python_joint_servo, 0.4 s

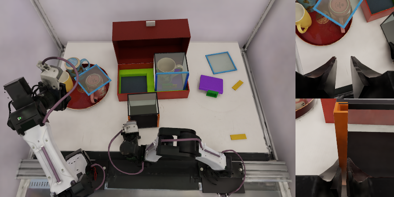R joints 83 133 59 62 76 12, 216 112 37, 99 13 -5, 13 -99 0, 7. L joints 32 52 75 -65 36 29, 212 338 306, 80 -21 -57, -26 -97 -1, 26. Camera -174 9 981, 49 2 -87, 1 -100 -1
right.servo_j([1.449, 2.314, 1.029, 1.079, 1.318, 0.208])
right.gripper.move(0.007)
left.servo_j([0.555, 0.901, 1.307, -1.129, 0.631, 0.511])
left.gripper.move(0.026)

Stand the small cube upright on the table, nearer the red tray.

right.servo_j([1.449, 2.316, 1.027, 1.071, 1.316, 0.219])
right.gripper.move(0.000)
